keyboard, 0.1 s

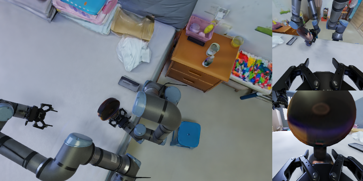R -189 1294 185, -75 10 66, 66 0 75, 87. L -508 1080 108, 72 67 -16, -22 0 -98, 88. Camera 1341, 0 97 26, 100 0 0

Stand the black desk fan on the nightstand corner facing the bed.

R> x4
